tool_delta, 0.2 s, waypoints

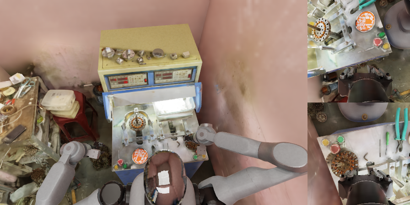R 209 1112 449, -19 93 30, -98 -20 2, 31. L -319 1100 386, 22 91 36, -17 40 -90, 35. Camera 1226, 0 83 56, 100 1 0

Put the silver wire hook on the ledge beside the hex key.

R494491488496503502501 L510501507494496519488
